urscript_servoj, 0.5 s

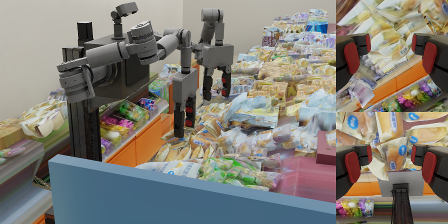R joints 16 111 9 -61 -77 -96 -89, 328 10 145, -3 7 -100, -13 -99 -7, 106. L joints -157 -59 127 -108 -79 132 -24, 381 434 191, 0 -2 -100, -68 -74 1, 106. Camera 853 -1681 880, -32 88 -34, 94 34 0
servoj([0.2755, 1.9353, 0.1603, -1.0589, -1.3404, -1.6702, -1.5514]) # right
rq_move(0) # right
servoj([-2.7332, -1.0371, 2.2250, -1.8812, -1.3830, 2.3117, -0.4187]) # left
rq_move(0) # left

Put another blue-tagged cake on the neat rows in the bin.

servoj([0.2846, 1.9314, 0.1451, -1.0742, -1.3412, -1.6557, -1.5420]) # right
